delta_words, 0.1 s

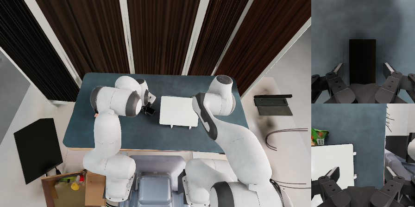R 311 899 472, -1 100 -2, -7 -2 -100, 85. L -44 1184 666, 15 98 -9, -51 -1 -86, 74. Camera 1205, 1 85 52, 100 -2 0

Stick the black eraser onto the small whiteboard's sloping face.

L up 1 away 2 tipaway 0
